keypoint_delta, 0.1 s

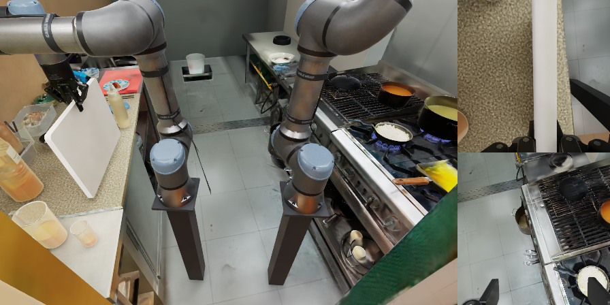R 531 30 913, 1 88 48, 100 3 -6, 88. L -545 434 716, -1 100 0, 100 1 9, 19. Camera 728, 0 67 74, 100 1 0

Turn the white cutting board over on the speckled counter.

R500500500495500500504500500 L498498501482500490522501509
